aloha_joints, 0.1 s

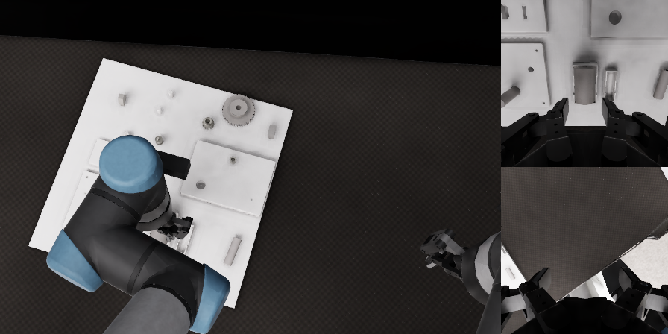R joints -203 -116 116 -89 -91 17, 328 -247 310, -1 -1 -100, -64 -77 1, 85. L joints -206 -83 126 -127 -91 -11, 429 186 76, -11 3 -99, -25 -97 0, 43. Camera 239 20 1111, 28 1 -96, 4 -100 0
[-3.588, -1.447, 2.191, -2.210, -1.593, -0.198, 0.50, -3.542, -2.032, 2.031, -1.560, -1.584, 0.289, 1.00]

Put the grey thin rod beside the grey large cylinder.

[-3.589, -1.451, 2.186, -2.207, -1.593, -0.199, 0.50, -3.542, -2.032, 2.031, -1.560, -1.584, 0.289, 1.00]
